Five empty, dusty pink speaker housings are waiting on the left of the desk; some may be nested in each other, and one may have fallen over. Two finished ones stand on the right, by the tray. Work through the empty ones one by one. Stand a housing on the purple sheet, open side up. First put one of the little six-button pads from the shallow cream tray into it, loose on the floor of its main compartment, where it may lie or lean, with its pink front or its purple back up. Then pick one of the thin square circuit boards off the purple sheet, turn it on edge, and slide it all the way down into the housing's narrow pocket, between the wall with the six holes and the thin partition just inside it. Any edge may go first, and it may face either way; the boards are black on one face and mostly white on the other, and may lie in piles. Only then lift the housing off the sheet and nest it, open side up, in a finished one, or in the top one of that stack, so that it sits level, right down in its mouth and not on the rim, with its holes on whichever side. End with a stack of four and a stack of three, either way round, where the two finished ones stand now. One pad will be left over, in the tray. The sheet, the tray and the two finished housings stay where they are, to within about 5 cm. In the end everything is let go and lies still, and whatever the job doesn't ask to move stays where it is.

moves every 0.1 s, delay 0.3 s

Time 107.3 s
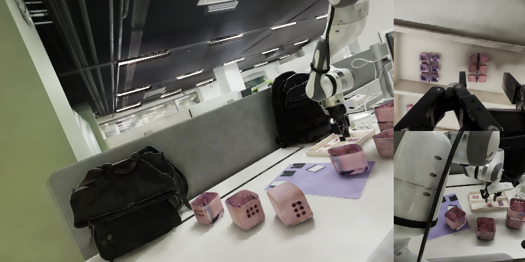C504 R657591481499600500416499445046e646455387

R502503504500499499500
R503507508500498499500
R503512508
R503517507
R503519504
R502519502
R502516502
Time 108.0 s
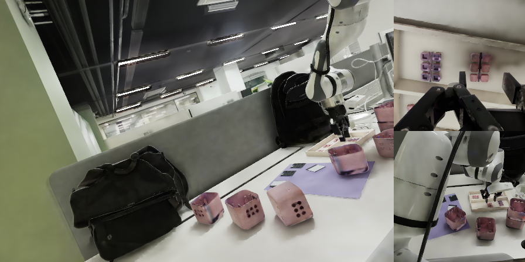C504 R657592482500600500417500445046e646457388

R502513503
R502510503
R502508503
R502505503
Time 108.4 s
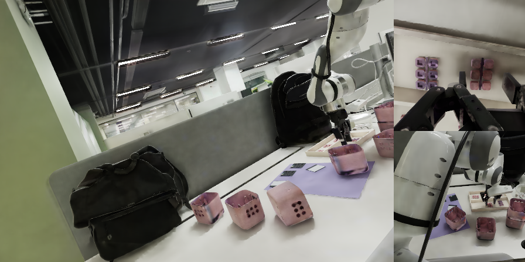C504 R657597482500600498417499445046e646460389

R502503504
R502502504
R502502504
R502502504
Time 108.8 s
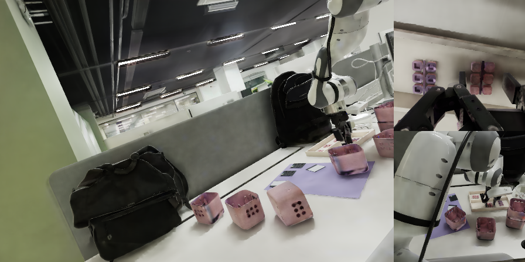C504 R657599481500600498417499445046e646461390

R502502503
R502501502
hold
hold
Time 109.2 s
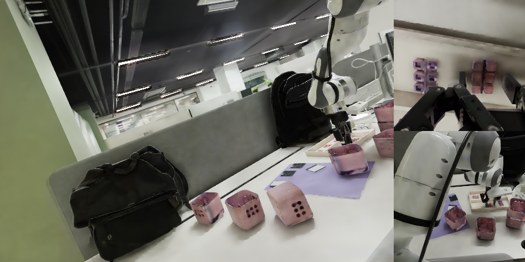C504 R657599482500600499417500445046e646461390

R501500498500499500489
R500500497500499500489
R499500496500499500484
R499500495500499500494
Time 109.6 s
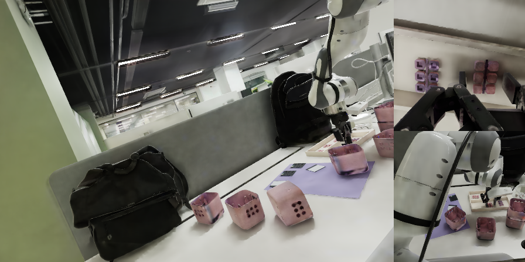C504 R657600482500600500417500444046e647461390

R499500494500500500490
R499501493500500500495
R499501493500500500471
R499501492500500500472
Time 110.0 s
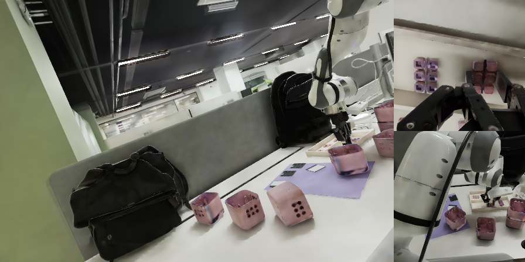C504 R658599483500600500417500444030e647461390

R499494492500500500472
R499486492500500500472
R495469486499498500490
R490453480499496500490
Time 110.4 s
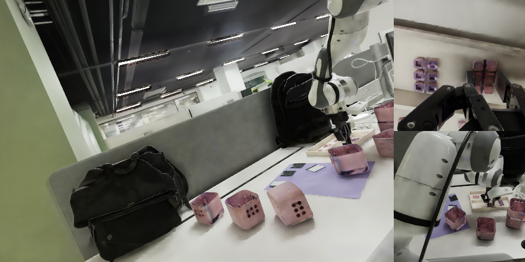C504 R658599483500600500417501444028e646461390

R482450468499493500490
R474453456498491501490
R468461448498490501490
R473472453498492501490
R474476454499491500490
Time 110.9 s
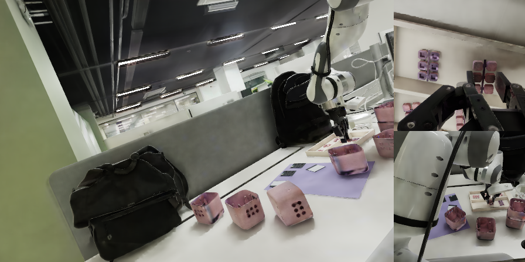C504 R656592482501600502420502440028e645456387

R475477454499490500490
R472476452499489500490
R477478459500491500490
R476476458500491500490
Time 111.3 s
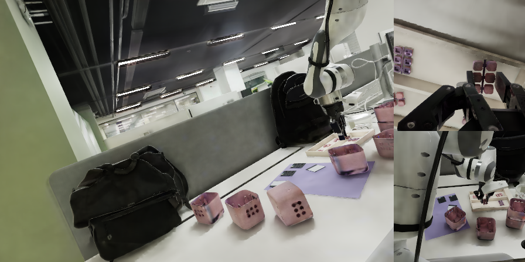C504 R648585472500600500425500433028e643446380

R476475456500490500490
R473474453500489500490
R478477460500491500490
R478476458500491500490
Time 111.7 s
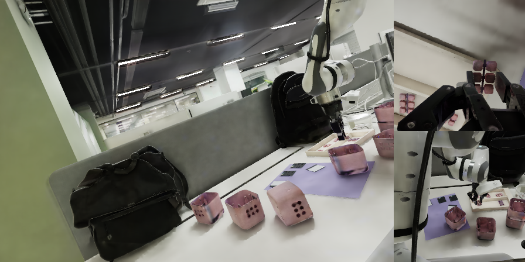C504 R641581463500600500432500426028e641439374

R477476457500491500490
R475475453501489500490
R479477460501492500490
R479476458501491500490
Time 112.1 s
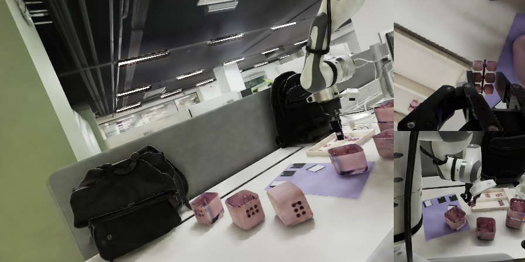C504 R634577453500600499440499420028e639434367

R478475457501491500490
R474475454500490500490
R478478460500492500490
R481495463500494500490
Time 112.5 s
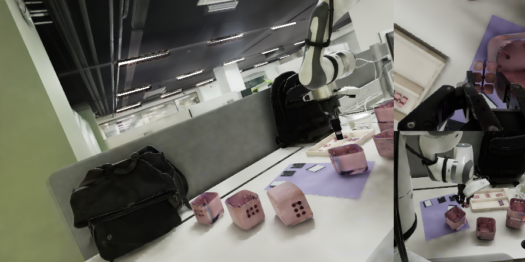C504 R627573444500600499448500414028e637429359

R484512466500495501490
R488518471500496501490
R492526479
R495529487
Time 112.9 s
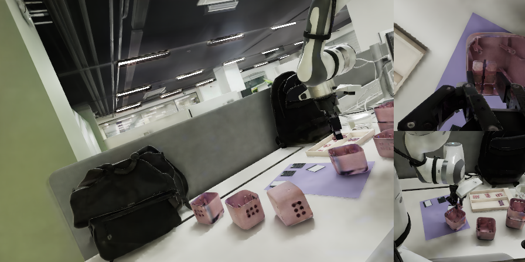C504 R621570436501600500456500410028e634425352

R498524493
R499525495
R500522496
R500520497
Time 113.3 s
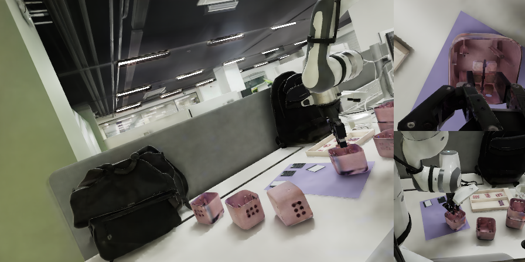C504 R618577431500600500459500409028e634426354

R499516498
R498514499
R498511500
R498510500
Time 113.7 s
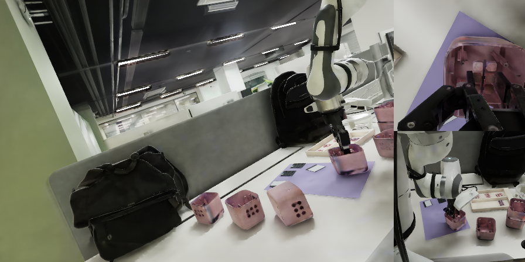C504 R619583430500600500461500408028e634429359

R499510501
R499510501
R499508501
R498505501
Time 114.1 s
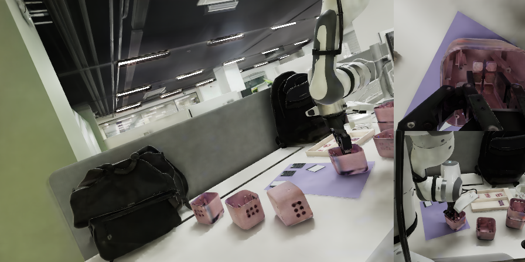C504 R619587429500600500461500408028e634431362

R498503501
R498501501
hold
hold
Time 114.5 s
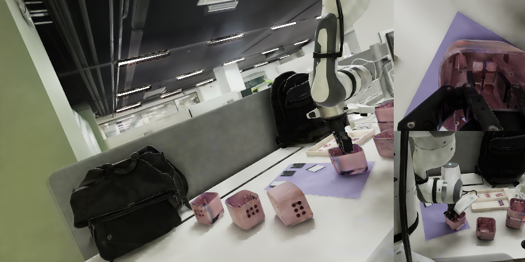C504 R619589429500600500461500408028e634432364

hold
hold
hold
hold
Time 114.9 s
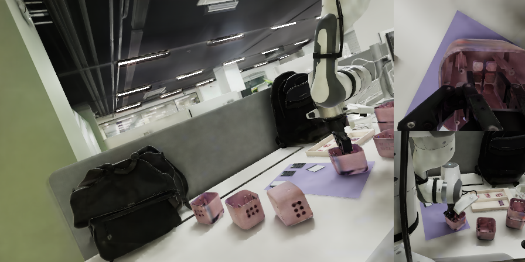C504 R618589429500600500460500409028e634432364

hold
R501500500500500500514
R501500500500500500507
R500500500500500500507
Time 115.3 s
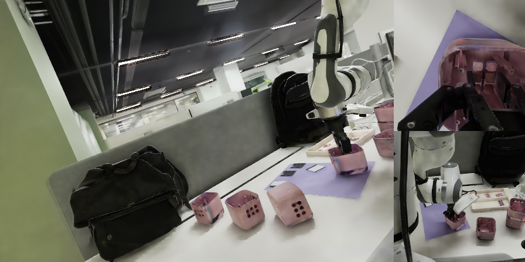C504 R618589429500600500459500409028e634432364

hold
hold
hold
hold
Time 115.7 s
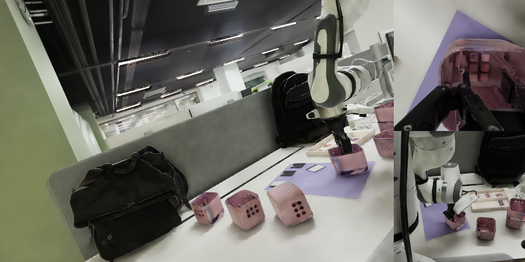C504 R618589429500600500459500409036e634432364

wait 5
R500492500
R500485500
R500474500
R500464498
R501455496
R502450494
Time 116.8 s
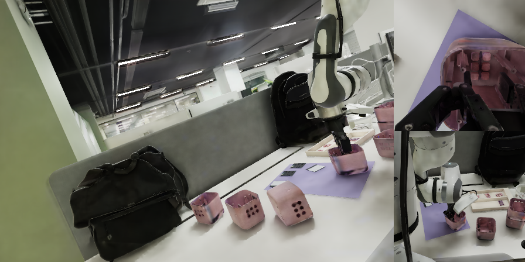C504 R618589430500600500459500409035e634432364

R497453505500503501500
R492459515500506501500
R490469518500507501500
R485484525499509502531
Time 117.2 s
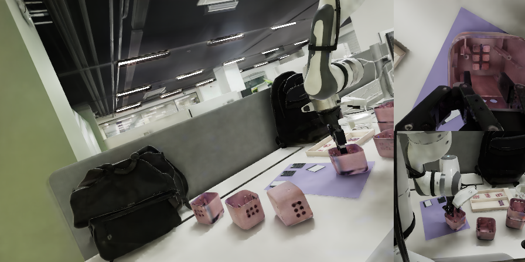C504 R617580432501600500458500409035e634428358

R481496530499511502531
R477505536499513502531
R479509530498510502519
R480513533498510501508
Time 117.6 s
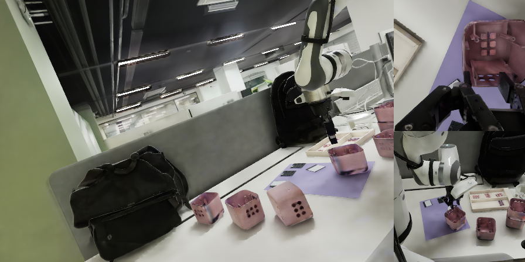C504 R615571439502600501452502412041e633427355

R482514537498510501500
R482514542498511500500
R485511535498509500500
R484511536499509500500
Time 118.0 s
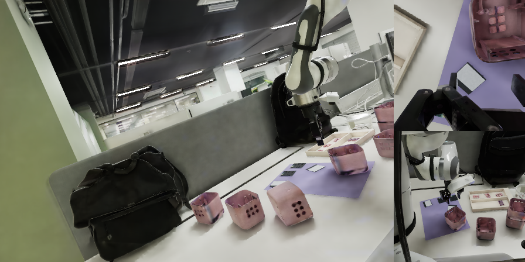C504 R609573448500600501442501418066e632431362

R483511538499510500500
R482511542499511500500
R485509534499509499500
R487516531499508499500
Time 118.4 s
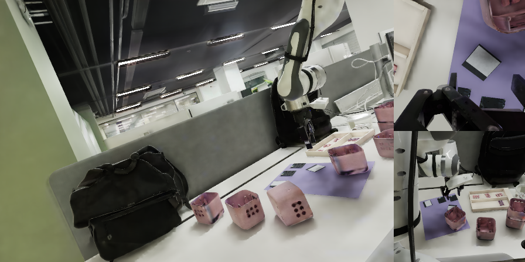C504 R604576458500600501434500425066e630437370

R490521526499506500500
R491523523499506500500
R493521520499505500500
R494518518499504500500
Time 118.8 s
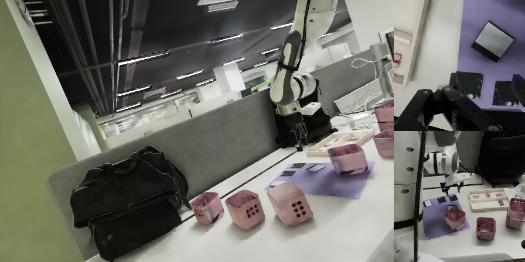C504 R599579468500600501427501432066e627443377

R495512514
R497509509
R499507506
R500507503
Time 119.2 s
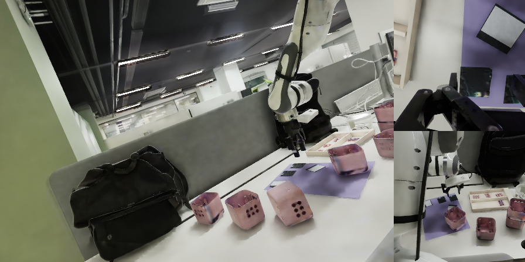C504 R597586473500600501424500435066e626450382

R500507503
R500507503
R499508503
R499505503
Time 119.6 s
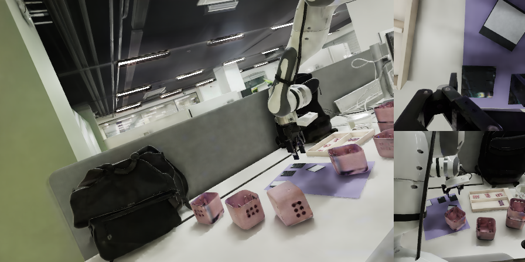C504 R596589474500600500423500436066e625453384

R499503504
R500500504
R500499504
R500499504
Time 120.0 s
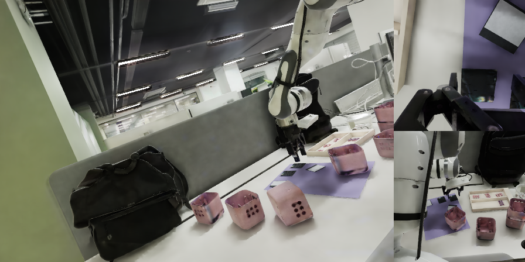C504 R596592474500600499423499436066e625454385

R500499504
R500499503
R499500502
hold
hold
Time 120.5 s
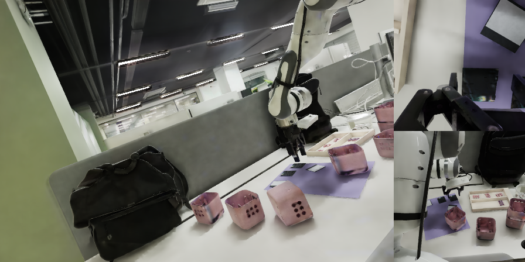C504 R596592474500600499423500436066e625454386

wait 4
R499504501
R498509503
R498514503
R499517503
R499518501
R500517500
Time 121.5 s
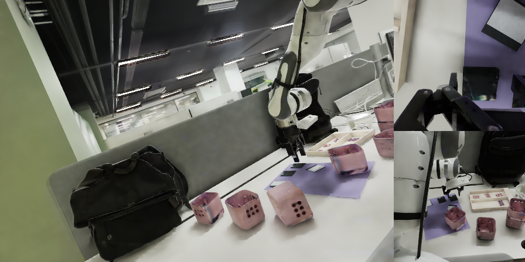C504 R596593475500600500423500436066e624455386

R500514500
R500512500
R501509498
R501507497
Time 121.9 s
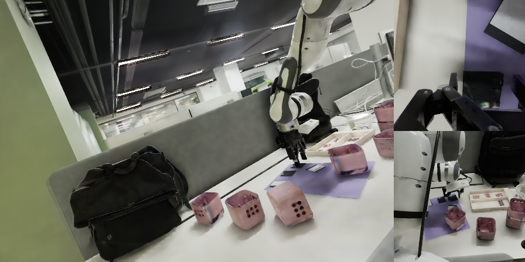C504 R596598475500600500423500436066e624458388

R501503497
R501501498
R501500498
R501500498
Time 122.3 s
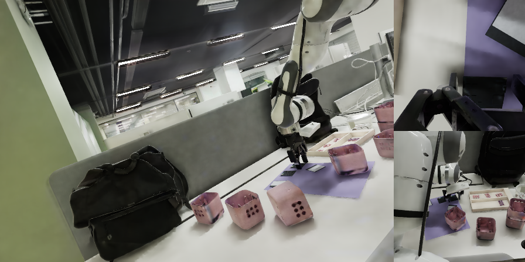C504 R596601475500600500423500436066e624460389

R501500498
R501500498
R501500498
R501500498
R501500498
R501500496500500500493
R502500495500500500493
R502500494500500500490
R504502493
R504502492500500500494
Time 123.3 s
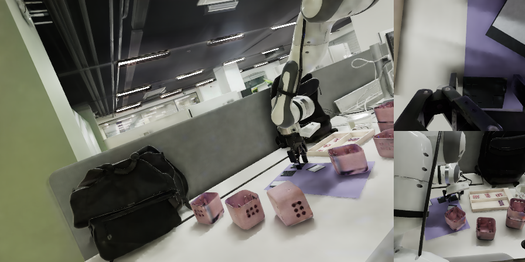C504 R596601475500600500423500436063e624460389

R505503492
R505503493499500500492
R506504493499500499494
R506504493499500499460
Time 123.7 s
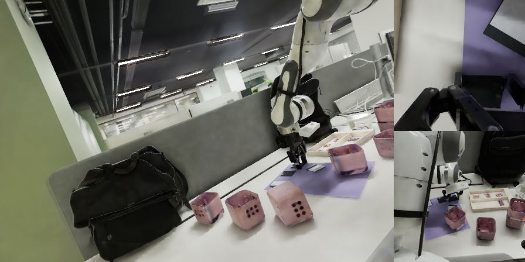C504 R595601475500600501423500436055e623460389

R506504493499500499460
R506495493499500499460
R506486493
R508473488495499494490
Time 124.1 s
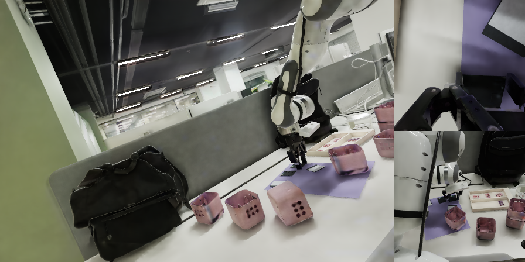C504 R595600474500600501423500436053e623459388

R510459482491497489490
R510454476487496484490
R507454475485495482490
R506459475485495480490
R506466477484494480490
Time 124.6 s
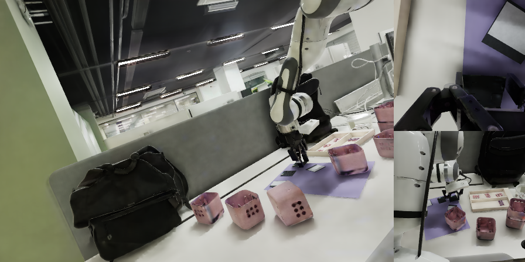C504 R598597472506600496424502435053e622457387

R507471478484494480490
R508472480484494480490
R508474481484495480490
R507477482484495480490
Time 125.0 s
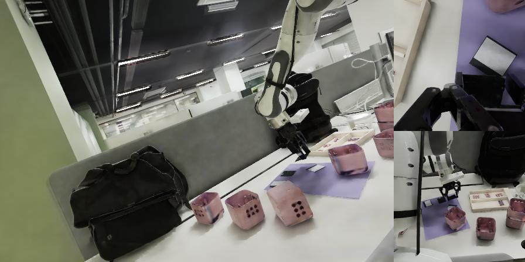C504 R600586464526595482429506430053e617454383

R506479483483495480490
R505479483483494480490
R504479483483494480490
R504478483482494480490
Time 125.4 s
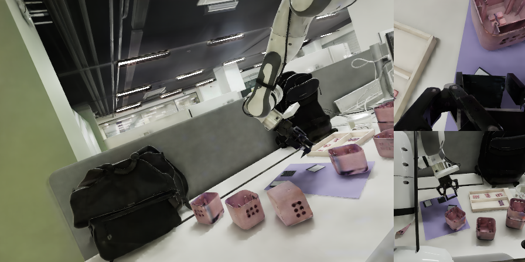C504 R603577456547583470435510425053e611456383

R504477483481494480490
R504477483481493481490
R504477483480493481490
R504476482480494481490
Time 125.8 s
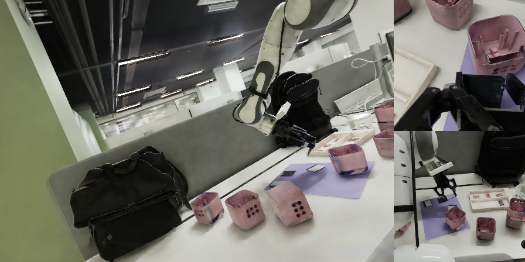C504 R606571449566565462441513420053e604463384

R503475481480494481490
R503475481480495482490
R503475480480495482490
R503474480479495482490
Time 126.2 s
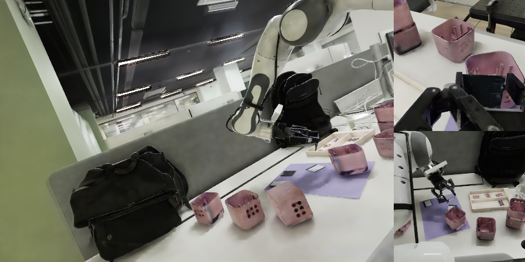C504 R608564443580542458449512415053e597470384

R503487482481496484490
R501499484483497486490
R501507487485499489490
R500507491488500493490
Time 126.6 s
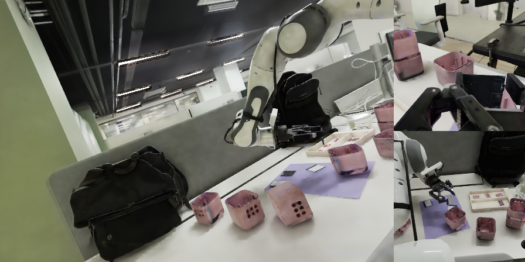C504 R610558437589518458456508410053e592477383

R499506496491501496490
R497504499493502499490
R496502499494502501490
R496502499494502501490
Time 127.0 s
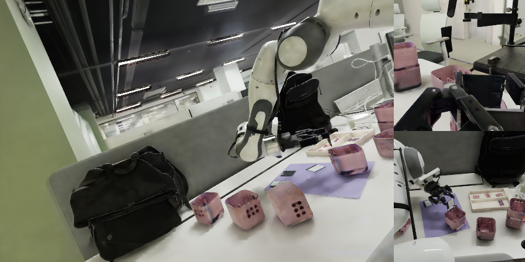C504 R611560433592502461460505408053e589484383

R496504498494502501490
R496505498494502501490
R496504498494503501490
R496501498494503501490
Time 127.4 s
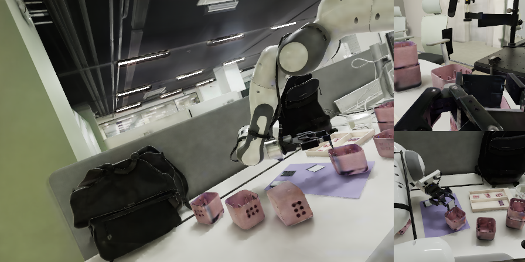C504 R611562434592501461461505408053e588487383

R496499498494503502490
R496497498494503502490
R496496498494503502490
R496498498495502501490
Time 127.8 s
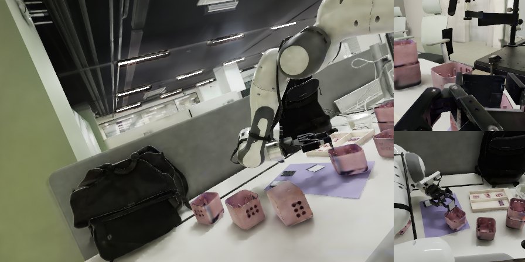C504 R612564434592501461461505408053e588488383

R497500497497502501490
R498502497
R499502497
R499502497
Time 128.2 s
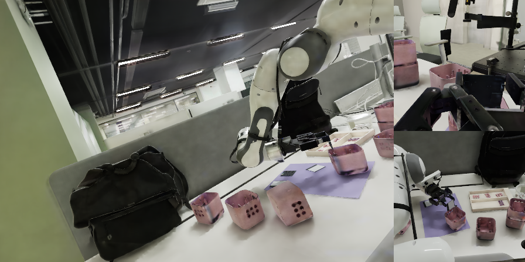C504 R611563434592500460460501408053e588489383

R499501498
hold
hold
hold
